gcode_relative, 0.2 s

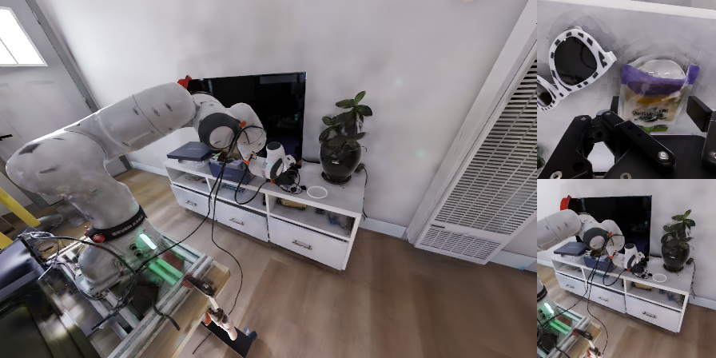R 724 -207 508, 42 4 -90, -12 99 -1, 78. Camera -98 -589 1121, 72 44 -54, 48 -87 -7

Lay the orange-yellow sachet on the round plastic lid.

G91 G1 X0.0 Y0.0 Z0.0 A0.0 B0.0 C0.0 S78.1
